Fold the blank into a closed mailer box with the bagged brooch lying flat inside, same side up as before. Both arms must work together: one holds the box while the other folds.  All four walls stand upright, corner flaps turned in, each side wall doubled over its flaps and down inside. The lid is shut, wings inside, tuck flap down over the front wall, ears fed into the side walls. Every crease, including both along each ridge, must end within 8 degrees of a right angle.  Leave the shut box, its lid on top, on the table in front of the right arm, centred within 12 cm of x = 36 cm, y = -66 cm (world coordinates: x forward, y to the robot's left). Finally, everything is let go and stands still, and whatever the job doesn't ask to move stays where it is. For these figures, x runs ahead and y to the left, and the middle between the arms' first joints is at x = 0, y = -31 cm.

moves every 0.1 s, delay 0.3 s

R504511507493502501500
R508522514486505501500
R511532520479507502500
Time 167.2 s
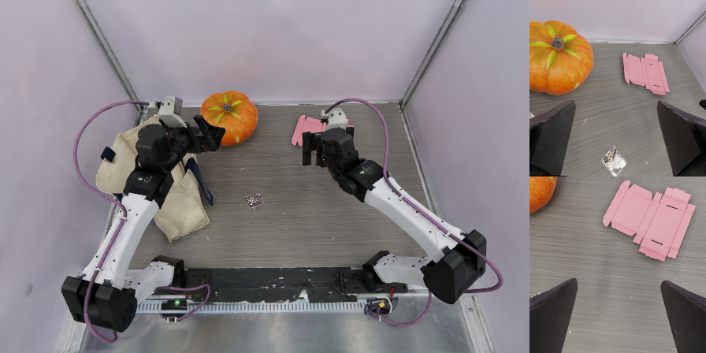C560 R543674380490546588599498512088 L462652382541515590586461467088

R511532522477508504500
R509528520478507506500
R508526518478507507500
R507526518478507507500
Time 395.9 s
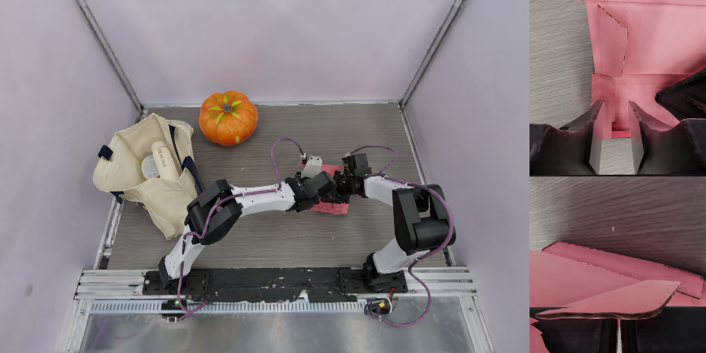C560 R551733365459584536584550479000 L537725368517572568598493483027

R507509492495501496500 L500503500
R507509492495501496500 L500505500
R507509492495501496500 L501506500
R507509492495501496500 L501508500
R507510492495501496500 L501510500
R507509492495501496500 L501512500
R507509492495501496500 L501514499
R507510492495501496500 L500517499
R507509492495501496500 L500517499
R507509492495501496500 L499517499
R507509492495501496500 L499516499
R507509492495501496500 L499513499
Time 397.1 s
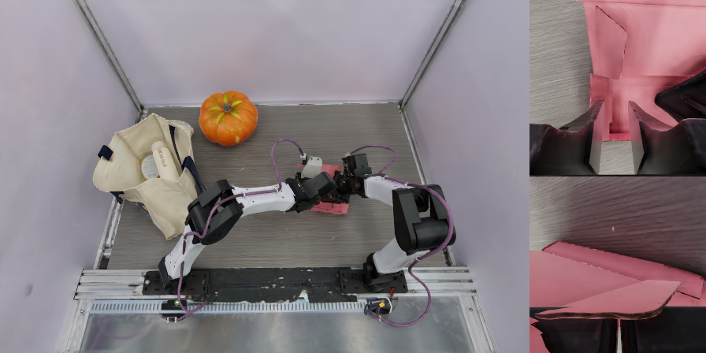C560 R551733365459584536584550479000 L537726368517571568598492483027

R507509492495501496500 L499511499
R507509492495501496500 L500510499
R507509492495501496500 L499510499
R507509492495501496500 L499509499
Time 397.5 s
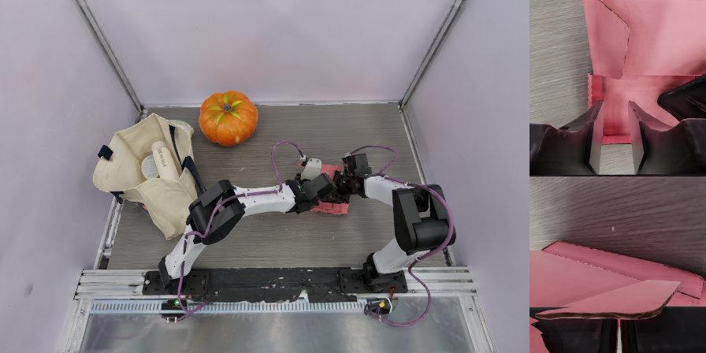C560 R551733365459584536584550479000 L537728368517571568598492483027

R507509492495501496500 L499509499
R507509492495501496500 L500506499
R507509492495501496500 L501502500
R507509492495501496500 L501500500
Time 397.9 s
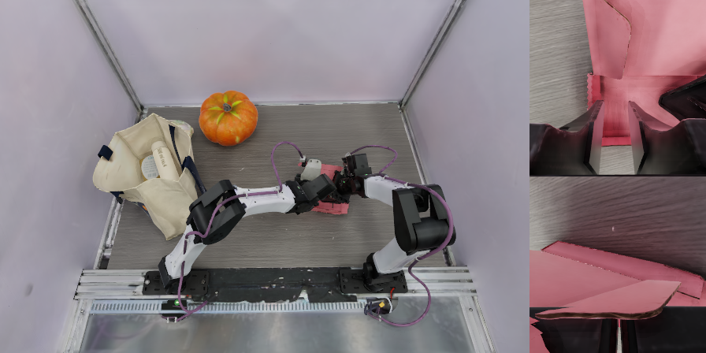C560 R551733365459584536584550479000 L537729368517571568598492483027

R507509492495501496500
R507509492495501496500
R507509492495501496500 L502498500
R507509492495501496500 L503498499
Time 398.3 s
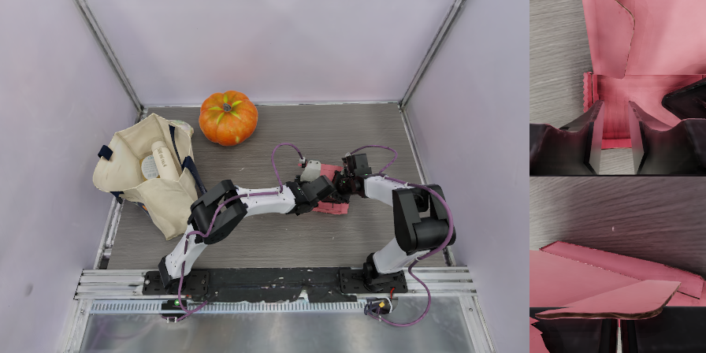C560 R551733365459584536584550479000 L537730368517572568598493483027

R507509492495501496500 L504492499
R507509492495501496500 L504486500
R507509492495501496500 L502480501500500501500
R507509492495501496500 L501473502500499502500
R507509492495501496500 L494475503501499504500
R507509492495501496500 L488479503501499506500
R507509492495501496500 L483484503501500507500
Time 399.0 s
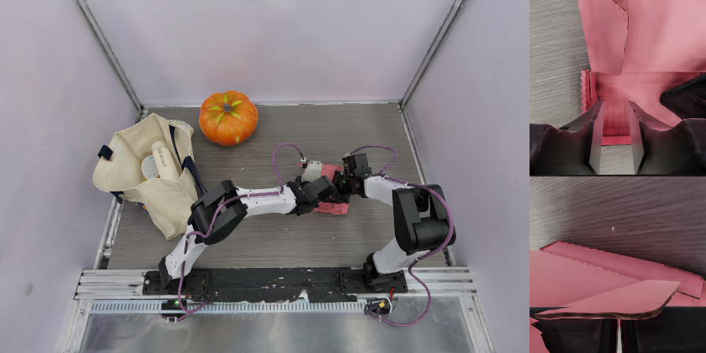C560 R551733365459584536584550479000 L537729367517572567598494483027

R507509492495501496500 L484484503502500507500
R507509492495501496500 L486483504502500504500
R507509492495501496500 L486483504502500503500
R507509492495501496500 L484484504
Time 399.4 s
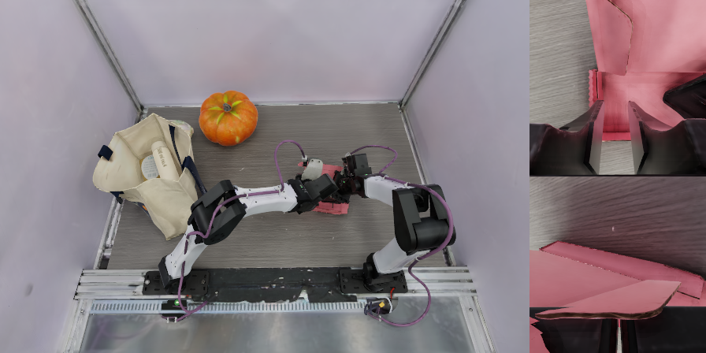C560 R551733365459584536584550479000 L535728367512573567599499483027

R507509492495501496500 L485484503
R507509492495501496500 L486486503
R507509492495501496500 L487489504
R507509492495501496500 L488489504
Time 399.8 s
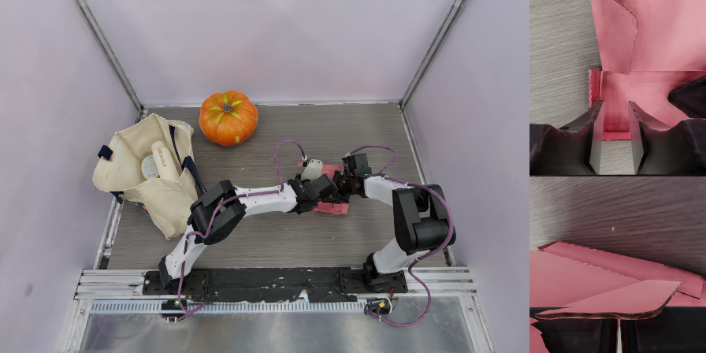C560 R551733365459584536584550479000 L534728367512572568598500482027

R507509492495501496500 L488489504
R507509492495501496500 L488489504
R507510492495501496500 L488489504
R507509492495501496500 L488489504
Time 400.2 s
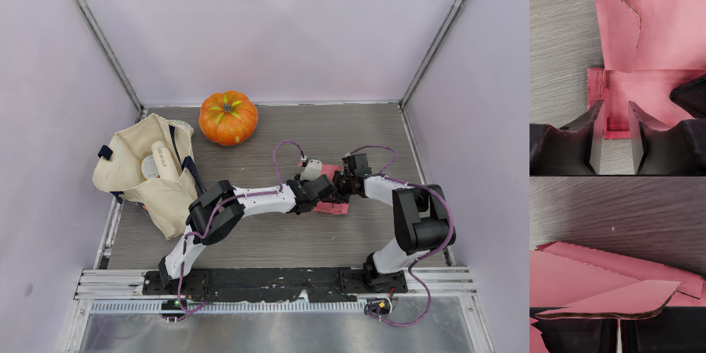C560 R551733365459584536584550479000 L534728367512572568598500482027

R507509492495501496500 L488489504
R507509492495501496500 L489489504
R507509492495501496500 L492490503
R507509492495501496500 L497491502
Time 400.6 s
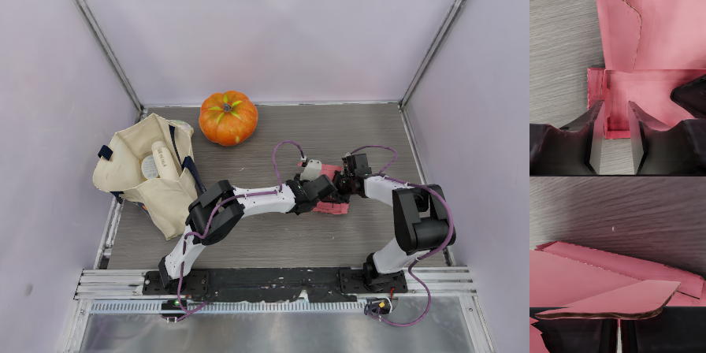C560 R551733365459584536584550479000 L533727367512572568598501482027

R507509492495501496500 L501494500
R507509492495501496500 L503497499
R507509492495501496500 L503499500
R507509492495501496500 L503500500
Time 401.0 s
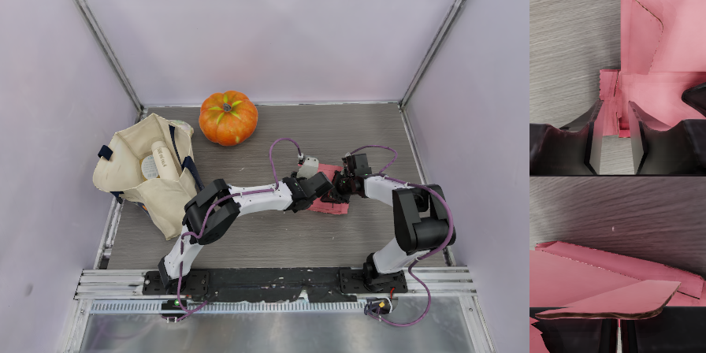C560 R551733365459584536584550479000 L530725368510572568598503483027

R507509492495501496500 L503500499
R507509492495501496500 L503500500
R507509492495501496500 L503500500
R507509492495501496500 L503500500
R507510491495501496500 L503500500
R507509492495501496500 L503500500
R507509492495501496500 L503500500
R507509492495501496500 L503500500
R507509492495501496500 L502500500
R507509492495501496500 L502500500
R507509492495501496500 L502500500
R507509492495501496500 L502500500
R507509492495501496500 L499496501501500505530
R507509492495501496500 L497492501502499511530
R507509492495501496500 L495492501503499517523
R507509492495501496500 L491500501503499522500
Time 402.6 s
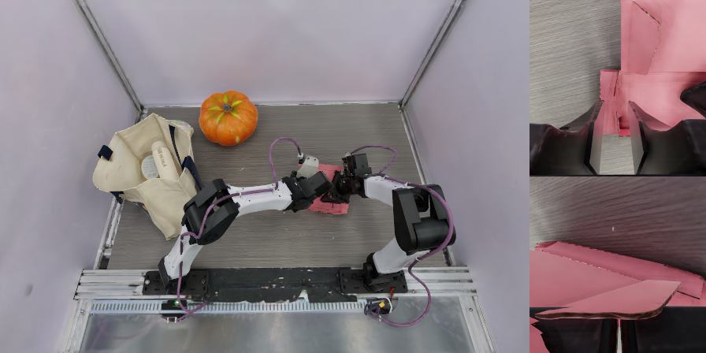C560 R551733365459584536584550479000 L530725368510572569599503483030

R507509492495501496500 L484514496501500527500
R507509492495501496500 L479521494500500531500
R507509492495501496500 L479522495499500526500
R507509492495501496500 L481518496500500519500
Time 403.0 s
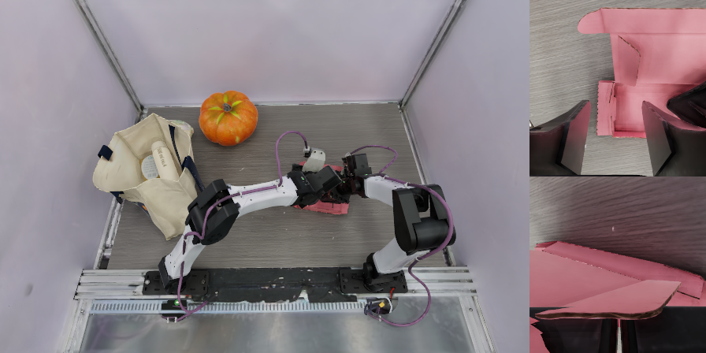C560 R551733365459584536584550479000 L533717371505569572598508485056

R507509492495501496500 L483520496499500513500
R507509492495501496500 L486521497500500510500
R507509492495501496500 L487524497499500509500
R507510491495501496500 L486527497499500509500
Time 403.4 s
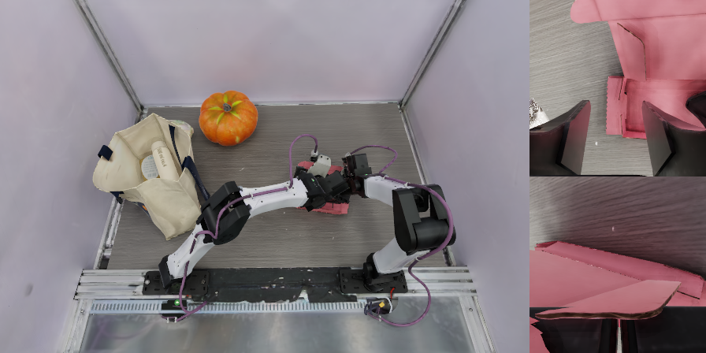C560 R551733365459584536584550479000 L531720370494568573596525485056

R507510492495501496500 L487528497499500508500
R507510492495501496500 L487528498499500507500
R507509492495501496500 L488526498499500507500
R507509492495501496500 L488523499499500507500
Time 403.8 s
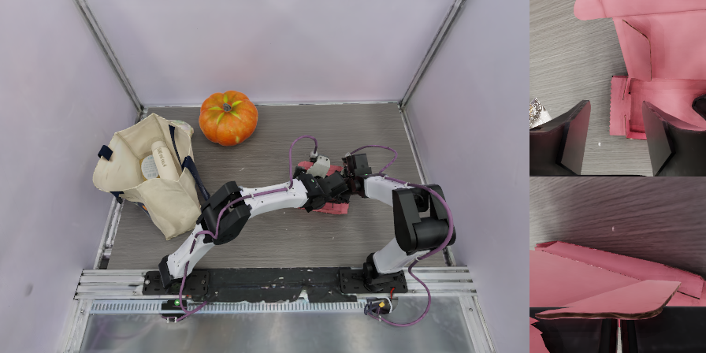C560 R551733365459584536584550479000 L530722370492568573595526485056

R507509492495501496500 L489520499499500506500
R507509492495501496500 L488520499499500506500
R507510492495501496500 L488520498499500507500
R507509492495501496500 L489517498499501507500
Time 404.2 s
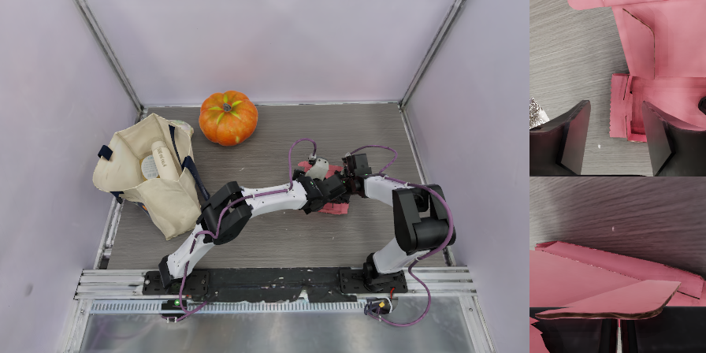C560 R551733365459584536584550479000 L529724369492568573595527485056

R507509492495501496500 L491515498499500506500
R507509492495501496500 L491515498499500506500
R507509492495501496500 L490515498499500506500
R507509492495501496500 L490515498499500506500
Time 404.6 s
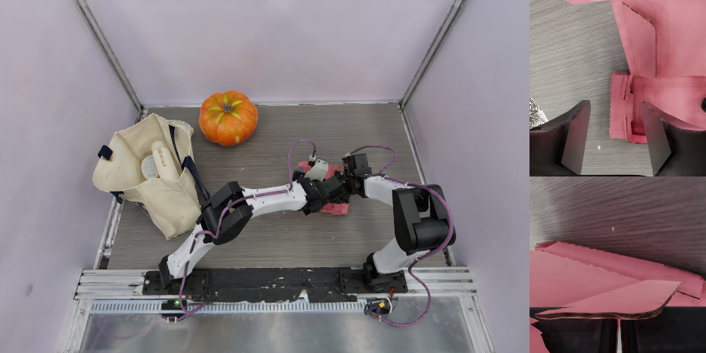C560 R551733365459584536584550479000 L529725369492568573595527484056

R507509492495501496500 L491514498499500506500
R507509492495501496500 L493512499499500505500
R507509492495501496500 L496508499500500503500
R507509492495501496500 L497503499
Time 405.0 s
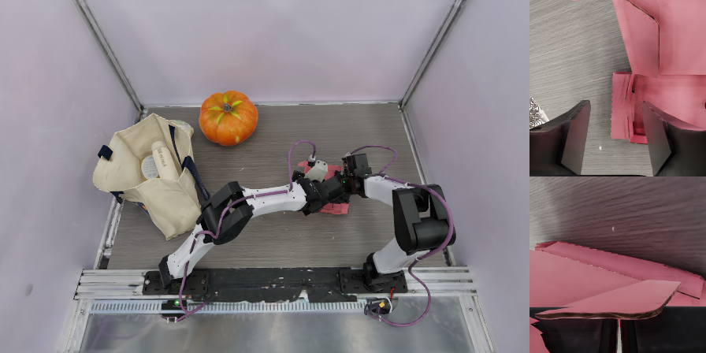C560 R551733365459584536584550479000 L528726369491568573594529484056

R507509492495501496500
R507509492495501496500 L500498501
R507509492495501496500 L501497501
R507509492495501496500 L501498500
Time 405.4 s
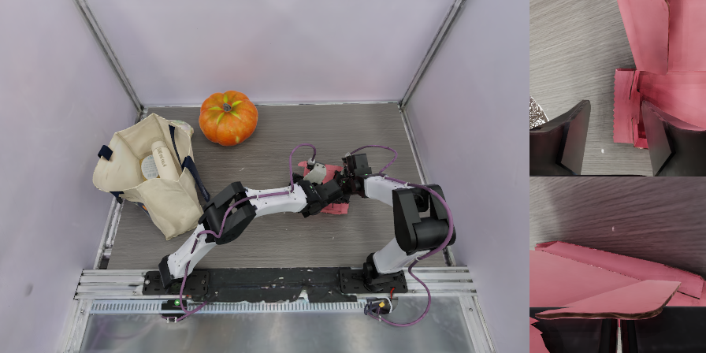C560 R551733365459584536584550479000 L526730369488568572593533484056

R507509492495501496500 L502498500
R507509492495501496500 L502498500
R507509492495501496500 L501497500
R507509492495501496500 L501498501
R507509492495501496500 L501498500
R507510492495501496500 L501498500
R507509492495501496500 L501498500
R507509492495501496500 L500498500
R507509492495501496500 L500498500
R507509492495501496500 L500498500
R507509492495501496500 L500498500
R507509492495501496500 L498498500
R507509492495501496500 L496499501
R507509492495501496500 L496499501
R507509492495501496500 L496499501
R507509492495501496500 L495498501
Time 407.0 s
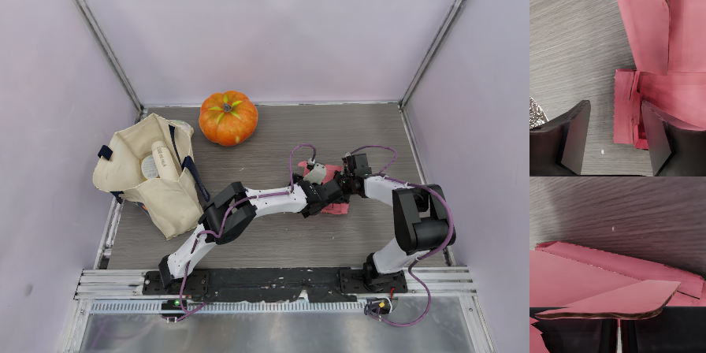C560 R551733365459584536584550479000 L526730369488568573593533484056

R507509492495501496500 L494498501
R507509492495501496500 L494499501
R507509492495501496500 L495498501
R507509492495501496500 L494498501
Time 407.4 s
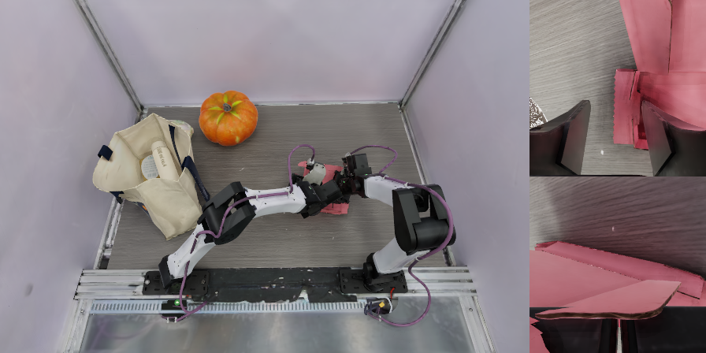C560 R551733365459584536584550479000 L526730369489568573594532485056

R507509492495501496500 L495498501
R507509492495501496500 L494499501
R507509492495501496500 L495499501
R507509492495501496500 L495499501
R507509492495501496500 L496499501
R507510492495501496500 L497499500
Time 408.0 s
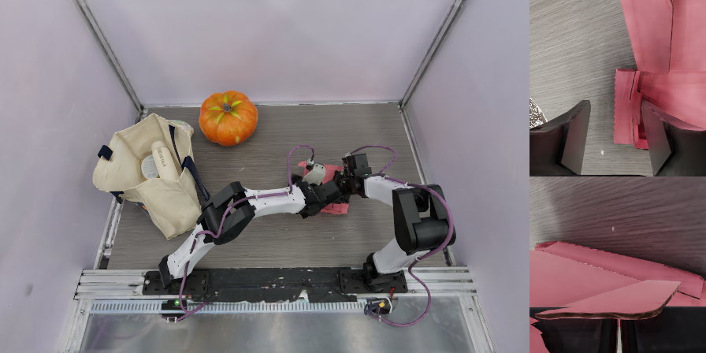C560 R551733365459584536584550479000 L526730369490567573594531484056

R507509492495501496500 L498499500
R507509492495501496500
R507509492495501496500
R507509492495501496500
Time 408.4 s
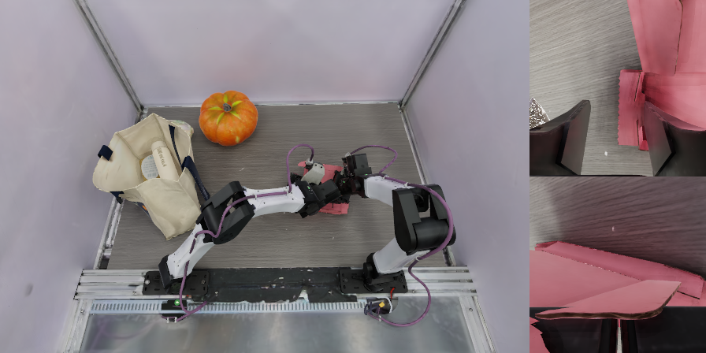C560 R551733365459584536584550479000 L525730369489568573593532484056

R507509492495501496500
R507509492495501496500
R507509492495501496500
R507509492495501496500
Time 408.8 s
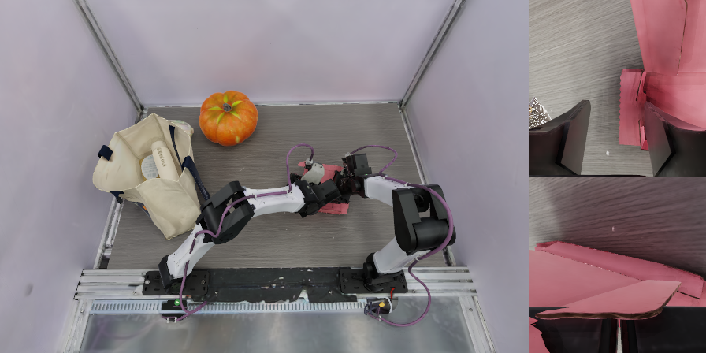C560 R551733365459584536584550479000 L524730369488568573593533484056

R507509492495501496500 L502499500
R507509492495501496500 L502499500
R507509492495501496500 L502499500
R507509492495501496500 L502499500
R507509492495501496500 L502499500
R507509492495501496500 L502499500
R507509492495501496500
R507509492495501496500
R507509492495501496500 L501498500
R507509492495501496500 L501497500
R507509492495501496500 L500495500
R507509492495501496500 L500494501
R507509492495501496500 L500493501
R507509492495501496500 L500493501
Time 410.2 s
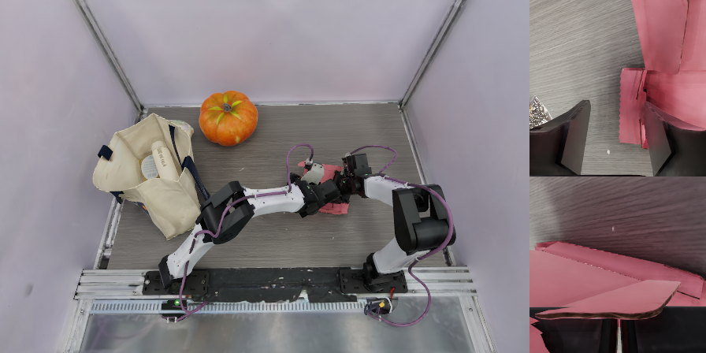C560 R551733365459584536584550479000 L524730369488568572593533484056

R507509492495501496500 L499493501
R507509492495501496500 L499493502
R507509492495501496500 L499492502
R507509492495501496500 L499492503
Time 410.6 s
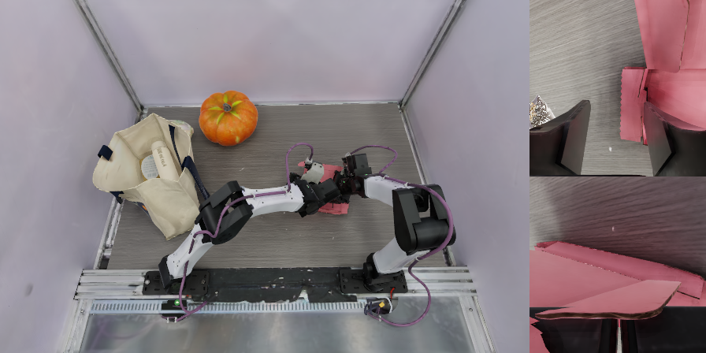C560 R551733365459584536584550479000 L524728368488568572593533484056

R507509492495501496500 L497493503
R507509492495501496500 L496493503
R507509492495501496500 L495494503
R507509492495501496500 L494495502
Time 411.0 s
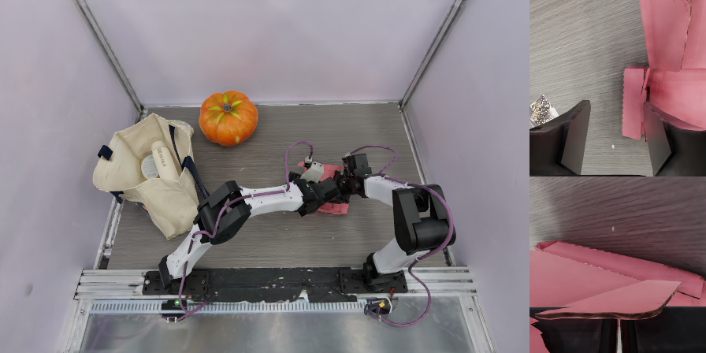C560 R551733365459584536584550479000 L523727368489568572593532484056

R507509492495501496500 L493498501
R507509492495501496500 L492501500
R507509492495501496500 L493503500
R507510492495501496500 L495504500
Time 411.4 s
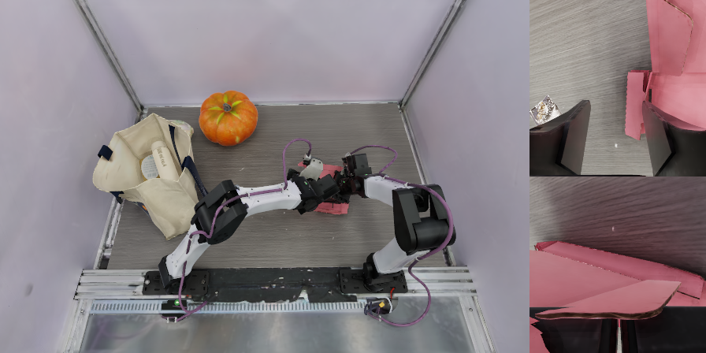C560 R551733365459584536584550479000 L523724369490568573594531485056

R507509492495501496500 L496504500
R507509492495501496500 L497504500
R507509492495501496500 L497504500
R507509492495501496500 L499502501
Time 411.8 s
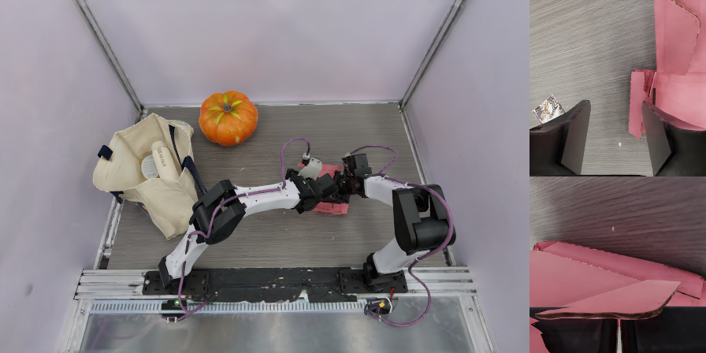C560 R551733365459584536584550479000 L522723369489568572594531485056

R507509492495501496500
R507509492495501496500 L502499502
R507509492495501496500 L502499502
R507509492495501496500 L502499502
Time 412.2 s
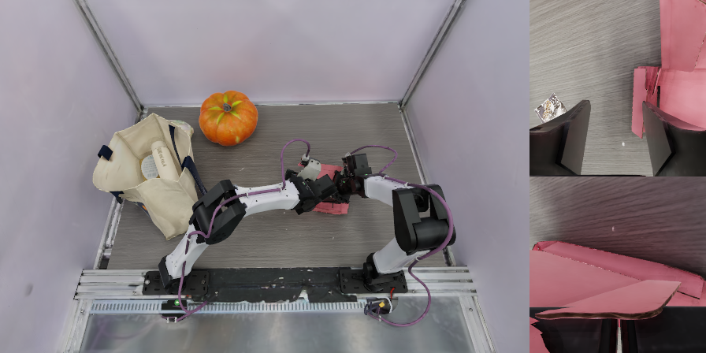C560 R551733365459584536584550479000 L521724369488568572593533484056

R507509492495501496500
R507509492495501496500
R507509492495501496500
R507509492495501496500
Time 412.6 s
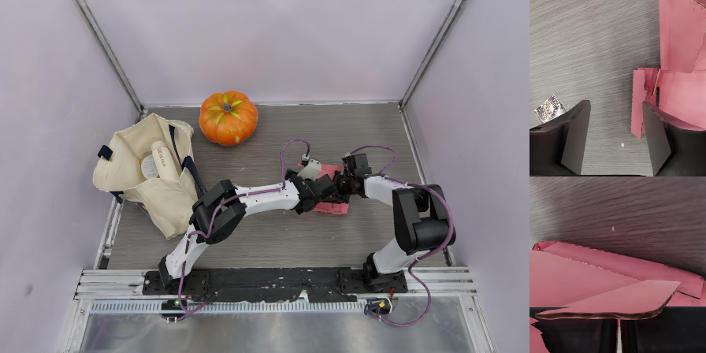C560 R551733365459584536584550479000 L521724369489568572593532484056

R507509492495501496500 L502499501
R507509492495501496500 L505497501
R507509492495501496500 L511496500499500492500
R507509492495501496500 L517494499497500484500
R507510492495501496500 L517496499496500478500
R507509492495501496500 L514497498495500474500
R507509492495501496500 L512499498495499472500
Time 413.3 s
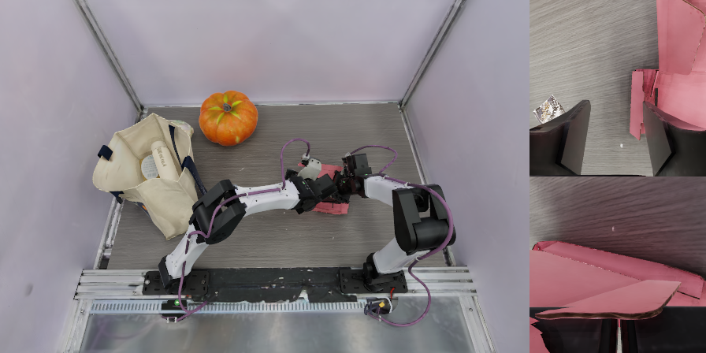C560 R551733365459584536584550479000 L523724369491569572594530484056

R507509492495501496500 L515501499495500471500
R507509492495501496500 L516503499495500470500
R507509492495501496500 L517505498495501468500
R507509492495501496500 L516504499495501467500
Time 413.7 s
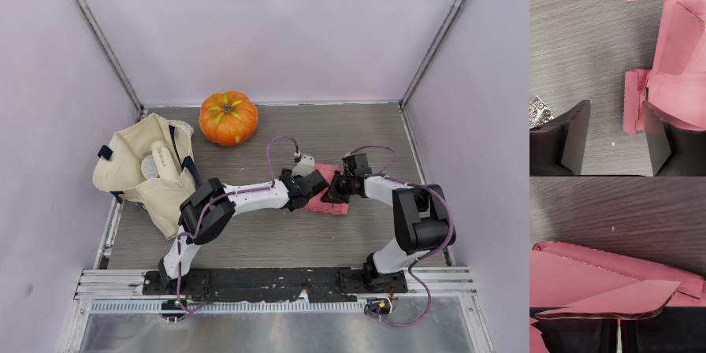C560 R551733365459584536584550479000 L522723369503572570598512484056

R507509492495501496500 L517502500495501465500
R507509492495501496500 L520500501497501472500
R507509492495501496500 L523500500499502480500
R507509492495501496500 L524500499500502487500
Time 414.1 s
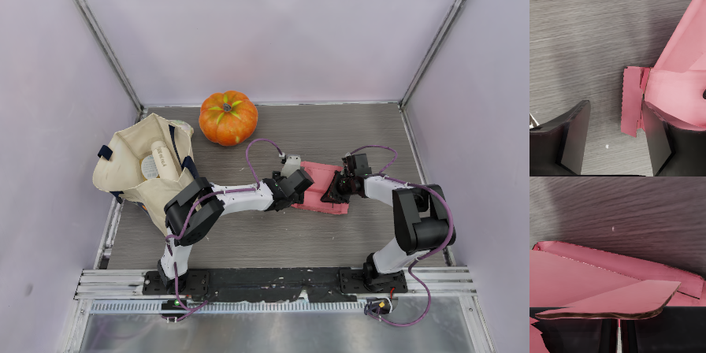C560 R551733365459584536584550479000 L521727369519573566598488486056

R507509492495501496500 L520504497500502491500
R507509492495501496500 L514508495499502494500
R507509492495501496500 L512511494498502496500
R507509492495501496500 L510514492497502497500
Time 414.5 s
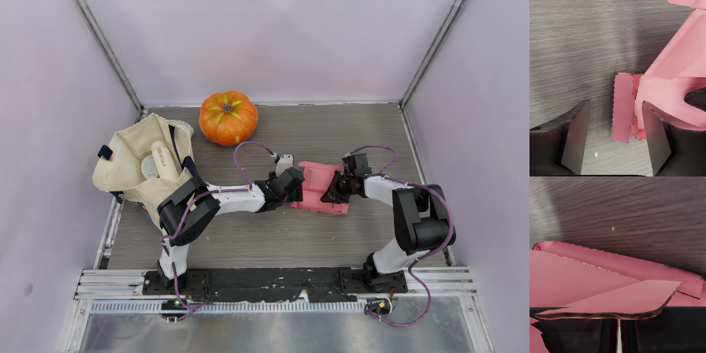C560 R551733365459584536584550479000 L524726370530568566595472486056

R507509492495501496500 L510514492497502498500
R507509492495501496500 L510516492497502498500
R507509492495501496500 L509517492497502499500
R507509492495501496500 L508517492497502499500
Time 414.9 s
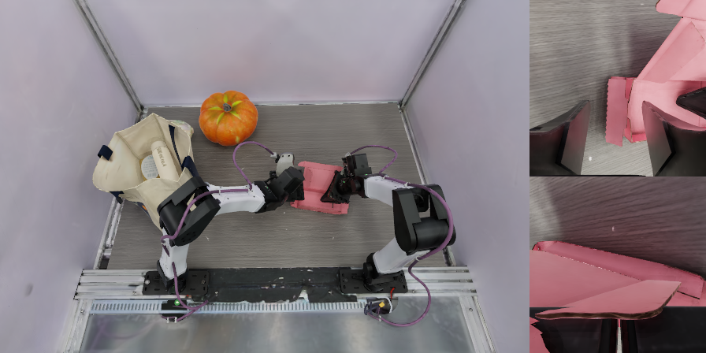C560 R551733365459584536584550479000 L525725371532567567594469486056

R507509492495501496500 L508517492496502500500
R507509492495501496500 L507518492496502500500
R507509492495501496500 L507518492496502500500
R507510492495501496500 L507518491496502500500
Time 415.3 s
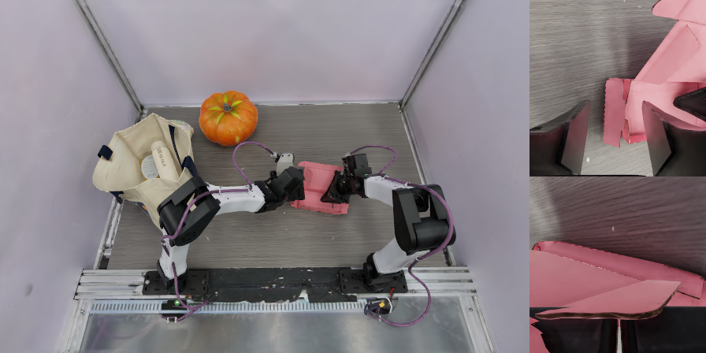C560 R551733365459584536584550479000 L525725371533566568594468486056

R507509492495501496500 L506516492497502500500
R507509492495501496500 L505510494
R507509492495501496500 L504503496
R507509492495501496500 L503499499
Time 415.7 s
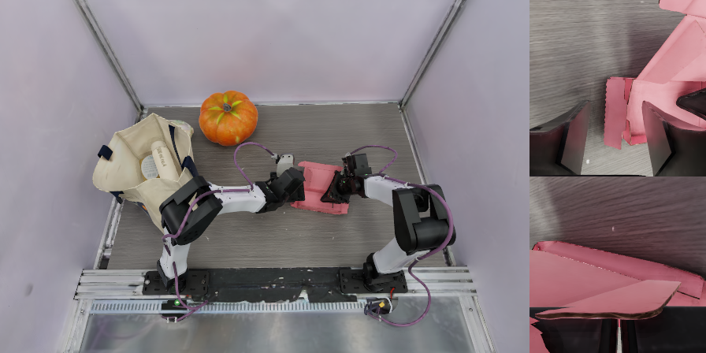C560 R551733365459584536584550479000 L526729370532568566594468487056

R507509492495501496500
R507509492495501496500
R507509492495501496500
R507509492495501496500 L498501500
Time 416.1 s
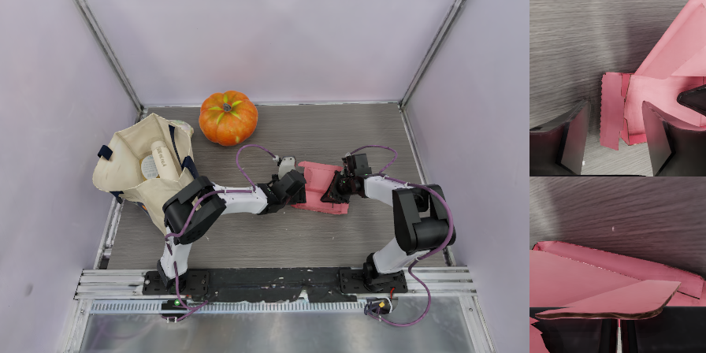C560 R551733365459584536584550479000 L527729369534568565593467486056

R507509492495501496500
R507509492495501496500
R507509492495501496500
R507509492495501496500
R507509492495501496500 L502500500500502500500
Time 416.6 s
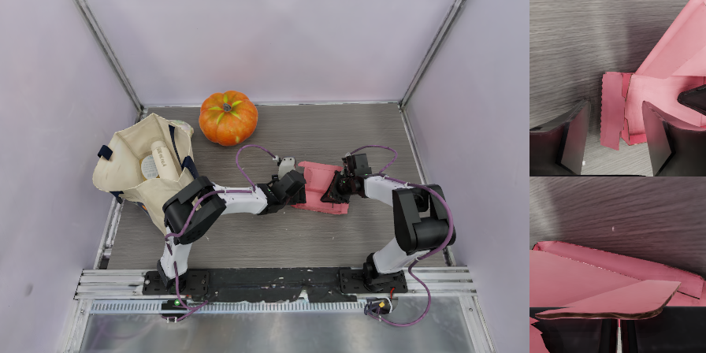C560 R551733365459584536584550479000 L527730369534568565593467486056

R507509492495501496500 L506500499500504500500
R507509492495501496500 L507500498500504500500
R507509492495501496500 L509500498500503500500
R507509492495501496500 L509499499
R507509492495501496500 L510497499
R507509492495501496500 L511494500
R507509492495501496500 L512494500
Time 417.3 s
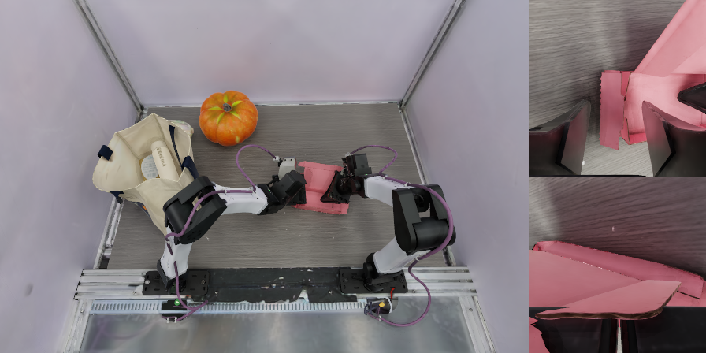C560 R551733365459584536584550479000 L527730369535568564593467485056

R507509492495501496500 L513493500
R507509492495501496500 L512493500
R507510492495501496500 L512492501501501502500
R507509492495501496500 L513492501501500504500
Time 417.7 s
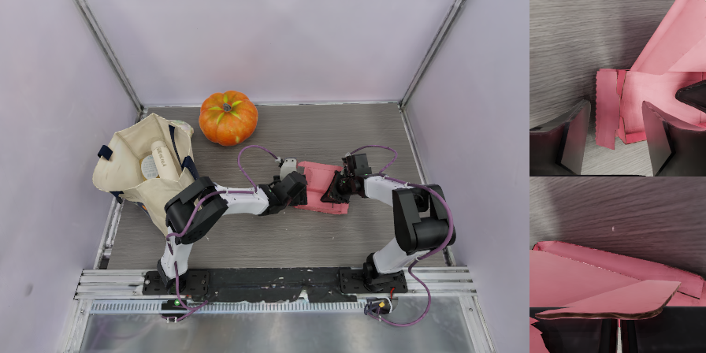C560 R551733365459584536584550479000 L529730368535568564593467484056

R507509492495501496500 L513493501502500507500
R507509492495501496500 L512494500502500510500
R507509492495501496500 L509496500503500512500
R507509492495501496500 L505497501503499513500
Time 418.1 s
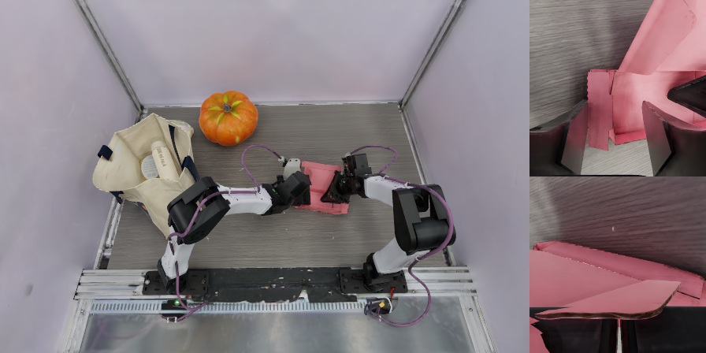C560 R551733365459584536584550479000 L532729368536568564593468483056

R507509492495501496500 L502498501503499513500
R507509492495501496500 L502498501503499512500
R507509492495501496500 L502498501502500510500
R507509492495501496500 L502497501502500508500
